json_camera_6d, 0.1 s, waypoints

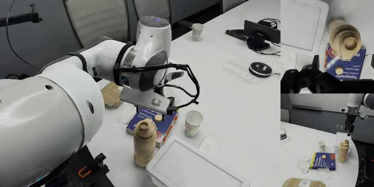R 37 74 735, 1 70 71, -92 -27 29, 88. Camera 888, 0 -71 -70
{"arm": {"position": [0.037, 0.074, 0.735], "rotation": [-0.394, 0.661, -0.639, -0.919, -0.273, 0.285], "gripper": 0.088}}

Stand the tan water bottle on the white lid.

{"arm": {"position": [0.025, 0.073, 0.746], "rotation": [-0.450, 0.623, -0.639, -0.893, -0.319, 0.318], "gripper": 0.088}}
